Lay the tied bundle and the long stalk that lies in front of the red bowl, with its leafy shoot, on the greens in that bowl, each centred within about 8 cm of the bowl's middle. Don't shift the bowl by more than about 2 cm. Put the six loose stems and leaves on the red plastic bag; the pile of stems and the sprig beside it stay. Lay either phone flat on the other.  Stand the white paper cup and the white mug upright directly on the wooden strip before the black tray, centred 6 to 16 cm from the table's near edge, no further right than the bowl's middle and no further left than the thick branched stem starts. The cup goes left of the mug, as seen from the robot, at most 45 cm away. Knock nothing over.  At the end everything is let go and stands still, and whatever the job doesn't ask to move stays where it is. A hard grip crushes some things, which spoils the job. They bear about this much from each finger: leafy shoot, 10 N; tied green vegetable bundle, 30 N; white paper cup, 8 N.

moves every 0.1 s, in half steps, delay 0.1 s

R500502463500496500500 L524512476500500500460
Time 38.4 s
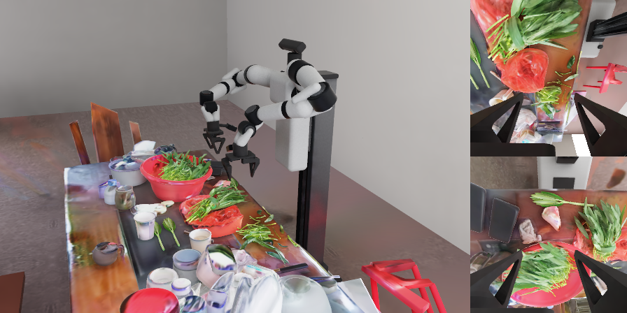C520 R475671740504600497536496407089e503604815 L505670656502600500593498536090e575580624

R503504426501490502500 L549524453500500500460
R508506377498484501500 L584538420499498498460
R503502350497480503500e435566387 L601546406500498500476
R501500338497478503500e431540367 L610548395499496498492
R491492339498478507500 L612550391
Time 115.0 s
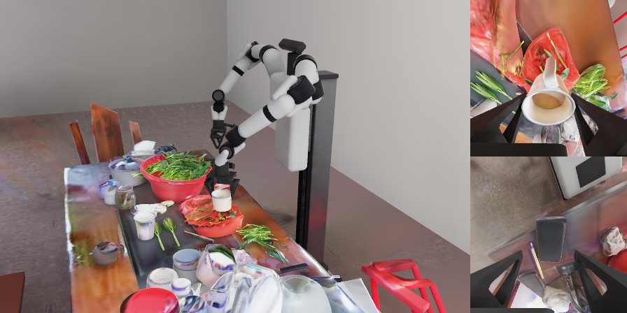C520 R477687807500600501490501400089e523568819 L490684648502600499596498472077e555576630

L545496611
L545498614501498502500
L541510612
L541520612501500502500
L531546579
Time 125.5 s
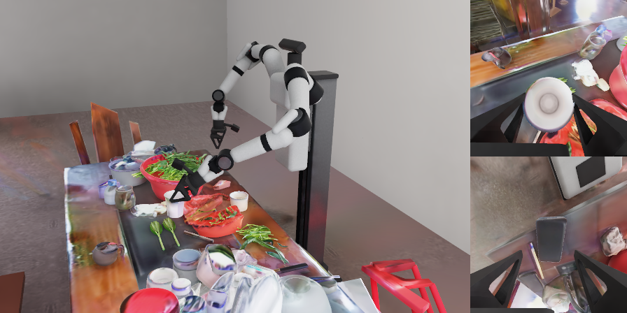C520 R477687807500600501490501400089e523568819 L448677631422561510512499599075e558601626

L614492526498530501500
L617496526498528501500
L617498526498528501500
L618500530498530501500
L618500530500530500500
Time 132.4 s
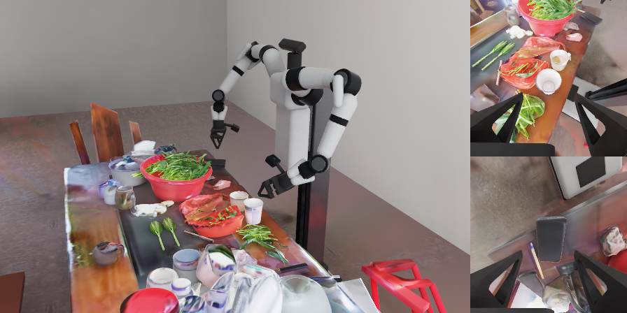C520 R477687807500600501490501400089e523568819 L529676641441560554567499574090e593571629

done
